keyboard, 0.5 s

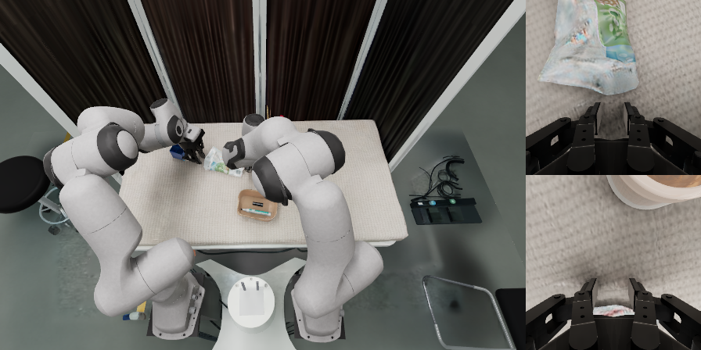R -45 1110 661, -7 100 2, -25 0 -97, 36. L -275 1103 697, 30 94 -13, -39 0 -92, 27. Camera 1130, 1 87 48, 100 -1 0

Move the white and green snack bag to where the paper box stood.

R> a10 r1 x1 L> d11 s2
